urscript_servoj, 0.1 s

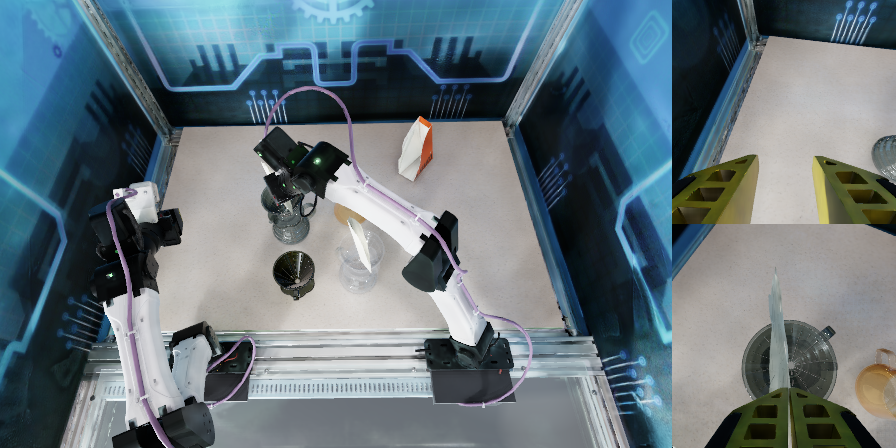R joints 55 125 134 -64 11 20, 338 119 248, 47 36 -80, 53 -85 -7, 0. L joints 22 43 52 -43 10 6, 249 372 268, 81 15 -57, 17 -98 0, 35. Camera -157 -12 941, 49 2 -87, -1 -100 -2
servoj([0.9560, 2.1815, 2.3455, -1.1191, 0.1896, 0.3569]) # right
rq_move(255) # right
servoj([0.3792, 0.7522, 0.9030, -0.7575, 0.1692, 0.1058]) # left
rq_move(159) # left

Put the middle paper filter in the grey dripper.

servoj([0.9575, 2.1852, 2.3398, -1.1143, 0.1884, 0.3549]) # right
rq_move(156) # left
